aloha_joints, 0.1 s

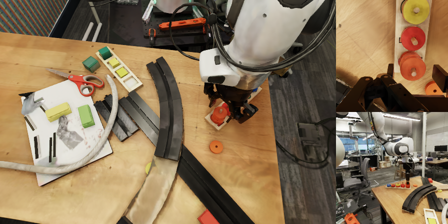R joints 55 32 -45 -120 33 139 38, 568 99 58, 0 0 -100, 78 63 0, 56. Camera 805 -63 535, -45 3 -89, 5 100 0
[0.954, 0.554, -0.788, -2.096, 0.576, 2.425, 0.671, 0.67]

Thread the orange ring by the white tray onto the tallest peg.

[0.956, 0.551, -0.792, -2.093, 0.570, 2.417, 0.675, 0.67]
